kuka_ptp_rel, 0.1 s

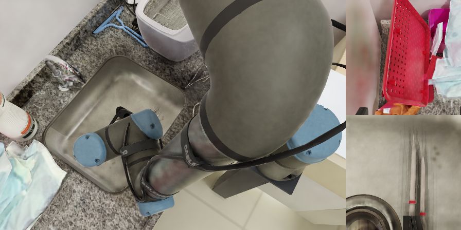R joints -38 -119 -128 -43 72 142, 395 -153 25, 2 -47 -88, -100 -5 0, 5. L joints -45 -53 -111 -85 71 41, 372 364 538, 50 0 -87, 0 -100 0, 88. Camera 157 4 874, 20 -30 -93, -83 -55 0

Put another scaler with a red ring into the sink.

R: PTP_REL {A1 0.00, A2 0.00, A3 0.00, A4 -0.05, A5 0.00, A6 0.00}
R: GRIP(18.2)
